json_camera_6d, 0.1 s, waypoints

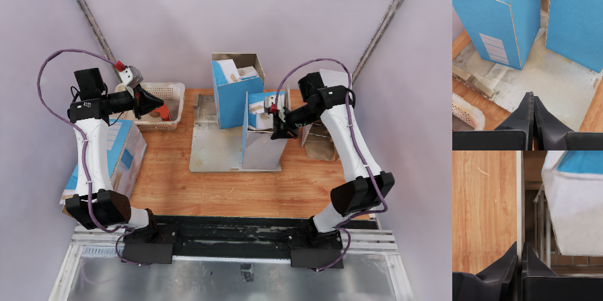R 158 -49 797, -73 30 61, 4 -88 48, 3. L -212 -155 759, 85 -31 43, 49 77 -41, 0. Camera 952, -2 -51 -86
{"right": {"position": [0.158, -0.049, 0.797], "rotation": [-0.681, -0.376, -0.629, 0.038, -0.876, 0.482], "gripper": 0.003}, "left": {"position": [-0.212, -0.155, 0.759], "rotation": [0.205, -0.562, -0.802, 0.492, 0.767, -0.412], "gripper": 0.000}}

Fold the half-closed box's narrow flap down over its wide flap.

{"right": {"position": [0.161, -0.052, 0.801], "rotation": [-0.690, -0.372, -0.620, 0.049, -0.879, 0.474], "gripper": 0.000}, "left": {"position": [-0.215, -0.153, 0.768], "rotation": [0.212, -0.595, -0.775, 0.505, 0.746, -0.434], "gripper": 0.000}}
